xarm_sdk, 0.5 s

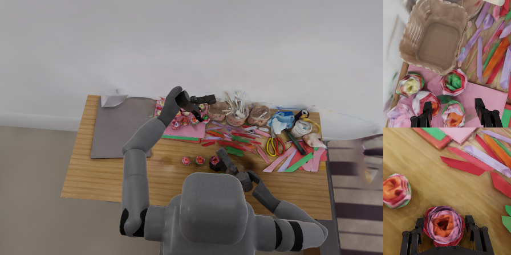R 339 -57 20, 52 48 -71, 67 -74 0, 59. L 573 44 97, 14 -41 -90, -95 -33 0, 61. Camera 8 59 1328, 37 2 -93, 9 -100 1
right.set_servo_cartesian([338.8, -57.2, 20.0, 179.9, -45.0, 42.4])
right.set_gripper_position(689)
left.set_servo_cartesian([572.7, 44.0, 97.2, -179.8, -26.0, -71.1])
left.set_gripper_position(714)

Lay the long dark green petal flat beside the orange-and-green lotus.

right.set_servo_cartesian([332.9, -62.2, 48.7, 179.8, -45.0, 42.6])
right.set_gripper_position(714)
left.set_servo_cartesian([573.7, 43.4, 98.2, -179.8, -26.0, -71.1])
left.set_gripper_position(724)
